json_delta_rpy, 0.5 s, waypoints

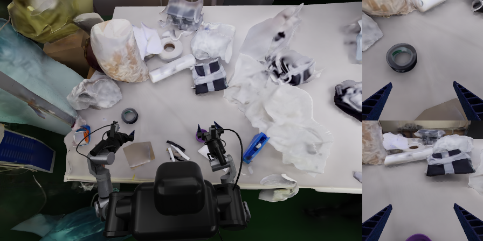R 435 -214 210, 95 16 -29, 16 -99 -2, 103. L 432 312 200, 76 -24 -61, -27 -96 4, 103. Camera 78 -37 1256, 35 -1 -94, -6 -100 -1

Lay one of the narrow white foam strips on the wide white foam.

{"right": {"position": {"x": -20.1, "y": 21.3, "z": -11.6}, "rotation": {"roll": -3.9, "pitch": 16.1, "yaw": -0.3}, "grip": 0.33}}
